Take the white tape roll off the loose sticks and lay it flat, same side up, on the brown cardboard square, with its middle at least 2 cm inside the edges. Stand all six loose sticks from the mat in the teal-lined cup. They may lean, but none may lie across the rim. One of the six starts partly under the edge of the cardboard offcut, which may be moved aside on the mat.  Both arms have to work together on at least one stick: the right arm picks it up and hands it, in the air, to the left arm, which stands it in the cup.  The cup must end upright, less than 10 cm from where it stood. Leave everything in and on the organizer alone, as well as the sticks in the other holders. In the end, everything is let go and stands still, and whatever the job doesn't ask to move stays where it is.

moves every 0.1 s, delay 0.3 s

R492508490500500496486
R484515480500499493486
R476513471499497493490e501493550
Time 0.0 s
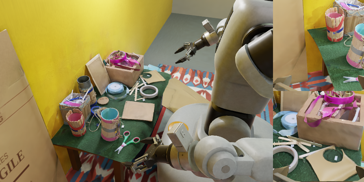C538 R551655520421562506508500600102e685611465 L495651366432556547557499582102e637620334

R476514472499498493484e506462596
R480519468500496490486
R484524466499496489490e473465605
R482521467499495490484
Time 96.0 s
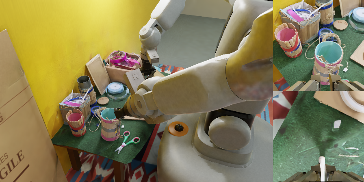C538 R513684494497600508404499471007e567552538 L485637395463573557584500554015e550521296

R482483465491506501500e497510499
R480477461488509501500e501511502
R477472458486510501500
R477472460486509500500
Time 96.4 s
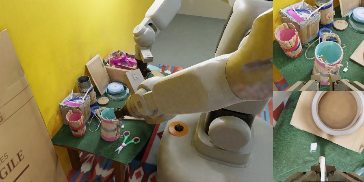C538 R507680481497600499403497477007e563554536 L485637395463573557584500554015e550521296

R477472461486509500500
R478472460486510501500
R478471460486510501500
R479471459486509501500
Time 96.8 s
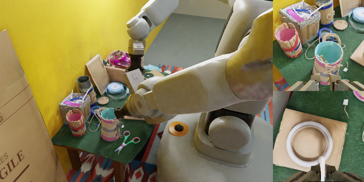C538 R497667463496597477400494494007e563558536 L485637395463573557584500554015e550521296

R477472459486509501500
R479472459486509500500
R479472460486509500500
R478472459486509501500
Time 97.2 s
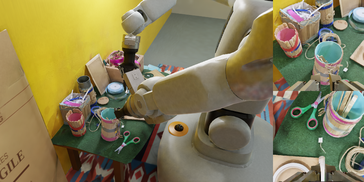C538 R490657448491592461401493508007e562561536 L485637395463573557584500554015e550521296

R479472459486510500500
R480472459486509500500
R483476463486507501500e493507494
R486480467485505502500e496506496
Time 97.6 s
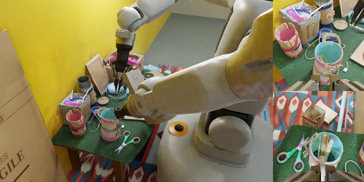C538 R481645432484582445403496523007e559566534 L485637395463573557584500554015e550521296

R491488479490503502500
R493494482488502503500
R494495479483500505500
R499514494484500504500
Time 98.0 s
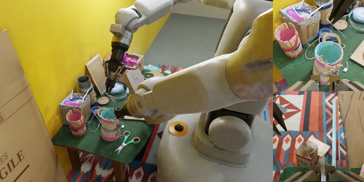C538 R473635418476568431406500533007e558572532 L485637395463573557584500554015e550521296

R503528507488501503500
R505537514492501501500
R507539512493500501500
R505537510496501500500
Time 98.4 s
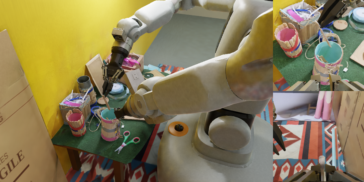C538 R471636413471550418406499533007e561581533 L485637395463573557584500554015e550521296

R504534507498501499500
R502524503
R502515501e504513497
R503512500e503512497
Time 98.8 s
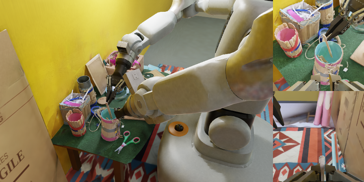C538 R473649417470543415406500533007e566589533 L485637395463573557584500554015e550521296

R501511499
R501512499
R502510499
R502509499
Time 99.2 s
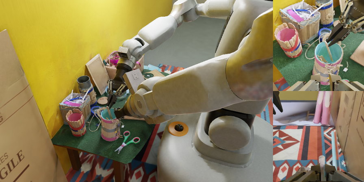C538 R473655418470543415406500534007e567593532 L485637395463573557584500554015e550521296

R502509499
R502508498
R502508499
R502508499
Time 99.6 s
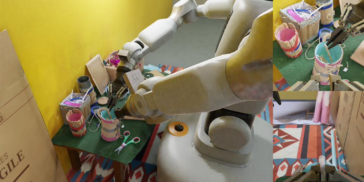C538 R473657418470543415406500534007e567594532 L485637395463573557584500554015e550521296

R502505499500500500516
R502503498500500500516
R502501498500499500512
R502501498
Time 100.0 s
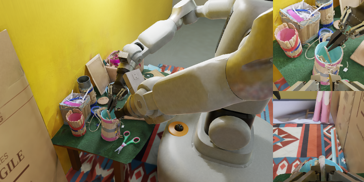C538 R473660418470543415406500534011e566595531 L485637395463573557584500554015e550521296

R501501499
hold
hold
hold
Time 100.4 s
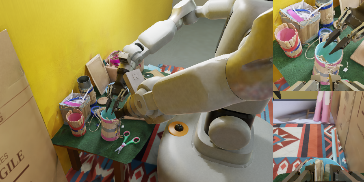C538 R473660418470543415406500533023e567595531 L485637395463573557584500554015e550521296

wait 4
R504489512
R508478523
R508470531
R509468530
R505480518
R500492506e508501503
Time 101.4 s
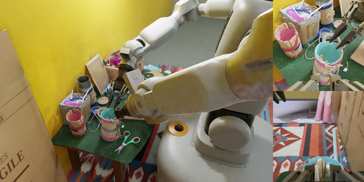C538 R476655424471543415405501533023e570593534 L485637395463573557584500554015e550521296

R501498498e503505500
R501498499
hold
hold
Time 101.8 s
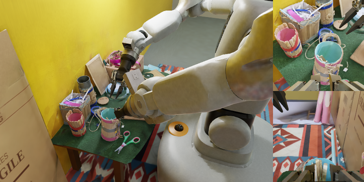C538 R478649430470543415406500533023e575589539 L485637395463573557584500554015e550521296

hold
hold
hold
hold
